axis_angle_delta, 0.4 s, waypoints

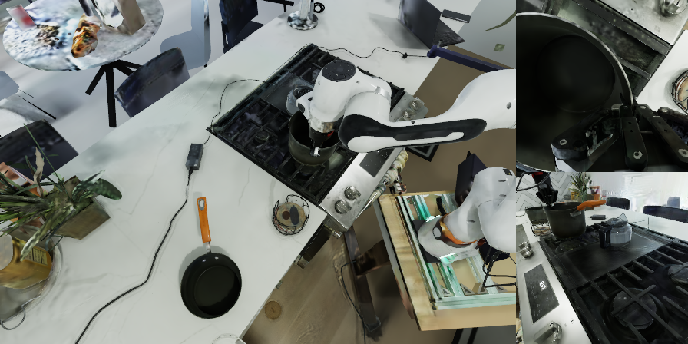R 516 -230 172, -2 -7 -100, 23 97 -8, 4. Camera 724 268 893, -2 -51 -86, -100 5 0

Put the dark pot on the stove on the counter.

position: 13.0 9.3 -0.2; rotation: -0.01 -0.02 1.00 26.2; gripper: 0.0
